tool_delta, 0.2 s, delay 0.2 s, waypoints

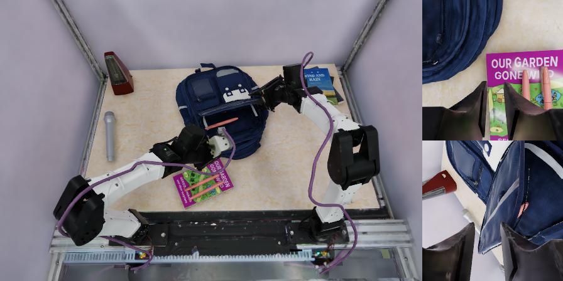R 134 800 618, -47 66 59, 41 75 -52, 29. L -31 854 397, 61 70 37, 37 15 -91, 20. Camera 978, -3 88 48, 100 4 0

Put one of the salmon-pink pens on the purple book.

R500500500500500499501 L535453517512500514499
